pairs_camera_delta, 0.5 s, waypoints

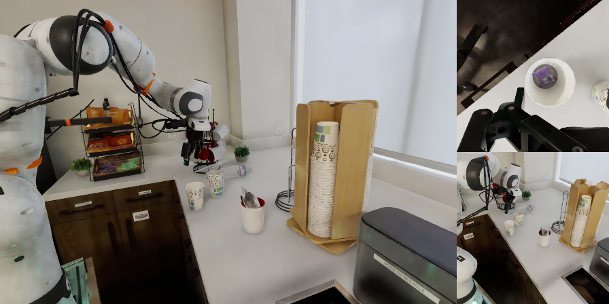R -163 44 981, -18 92 35, 35 -27 90, 88. Camera 521, -6 -96 -27

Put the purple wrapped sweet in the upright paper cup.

done
